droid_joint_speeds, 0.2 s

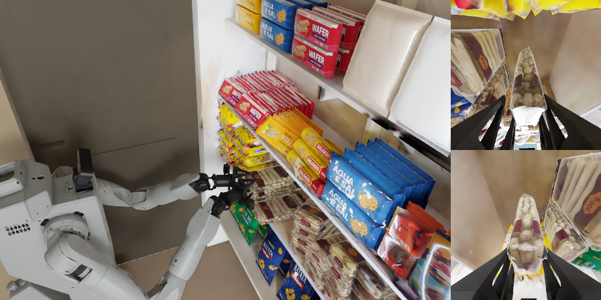R joints -40 -17 21 100 -116 12 -40, 782 -96 146, 96 27 -1, -1 1 -100, 50. L joints 46 11 -36 -95 112 -24 -38, 782 -38 139, 96 -27 -1, 1 -1 100, 66. Torso joints -625. Camera 213 -1201 1185, 30 77 -56, 93 -37 0

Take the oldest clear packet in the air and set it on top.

[0.00, 0.00, 0.00, 0.00, 0.00, 0.00, 0.00, 0.50, 0.01, 0.01, -0.02, 0.00, -0.01, 0.00, -0.01, 0.33, 0.000]
